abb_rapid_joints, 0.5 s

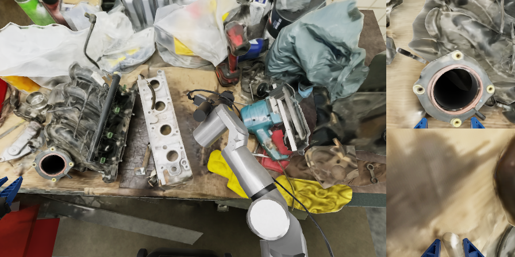R joints -95 -23 83 -33 -59 56 -114, 688 -148 17, 65 -21 -73, 69 -24 68, 17. L joints 44 87 95 -128 101 83 57, 326 391 264, 71 5 -70, 7 -100 0, 30. Camera 291 -34 756, 35 2 -94, 5 -100 0
T_ROB_R: MoveAbsJ [-95.4,-23.3,83.2,-33.0,-59.1,56.0,-114.4], vmax, fine, tool0;
T_ROB_R: g_MoveTo 16.8;
T_ROB_L: MoveAbsJ [44.3,87.4,94.6,-128.2,101.1,82.6,57.1], vmax, fine, tool0;
T_ROB_L: g_MoveTo 30.2;

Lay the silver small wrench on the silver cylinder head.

T_ROB_R: MoveAbsJ [-95.9,-21.8,83.3,-33.8,-58.7,56.6,-113.0], vmax, fine, tool0;
T_ROB_R: g_MoveTo 15.1;
T_ROB_L: g_MoveTo 30.1;
